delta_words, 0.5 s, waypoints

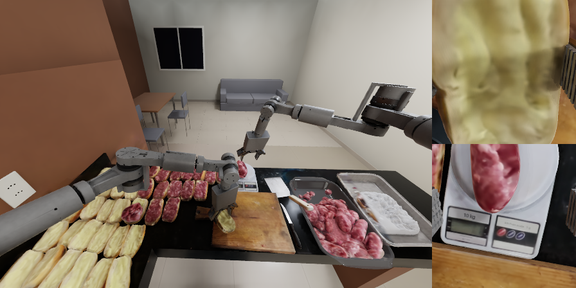R 179 502 621, -3 94 33, 99 -1 12, 73. L 31 628 365, -3 100 -1, 87 3 49, 63. Base. Camera 695, 0 55 83, 100 0 0

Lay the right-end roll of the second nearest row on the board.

R right 0 tipaway 0 open 3 L right 14 up 10 away 24 tipaway 3 ccw 3 tipright 1 close 1 B500500500
